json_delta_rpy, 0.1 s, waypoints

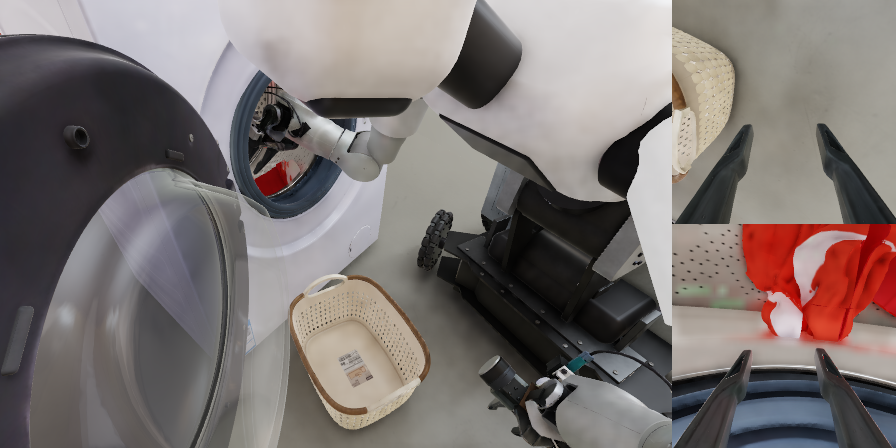R 217 -411 398, 53 -21 -82, -80 -46 -39, 41. L -6 164 196, -4 -31 -95, -33 90 -28, 41. Camera 320 233 738, -34 -71 -62, -90 44 0

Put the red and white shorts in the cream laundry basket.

{"right": {"position": {"x": -0.6, "y": -0.9, "z": -0.2}, "rotation": {"roll": 0.1, "pitch": -0.1, "yaw": 0.1}}, "left": {"position": {"x": -0.2, "y": 12.1, "z": 0.1}, "rotation": {"roll": 0.5, "pitch": -0.1, "yaw": -0.6}, "grip": 1.00}}
